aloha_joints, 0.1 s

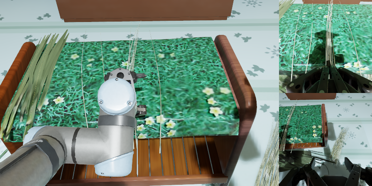R joints -72 -54 -111 -78 82 16, 378 -293 244, 48 1 -88, 0 -100 -1, 88. L joints -92 -87 -126 -22 94 -6, 539 112 30, 56 6 -82, 10 -100 -1, 2. Camera -15 8 662, 71 7 -70, 6 -100 -5
[-1.599, -1.524, -2.202, -0.386, 1.643, -0.102, 0.02, -1.251, -0.950, -1.933, -1.357, 1.430, 0.281, 1.00]

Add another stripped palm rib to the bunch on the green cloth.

[-1.594, -1.522, -2.204, -0.383, 1.641, -0.099, 0.00, -1.251, -0.950, -1.933, -1.357, 1.430, 0.281, 1.00]
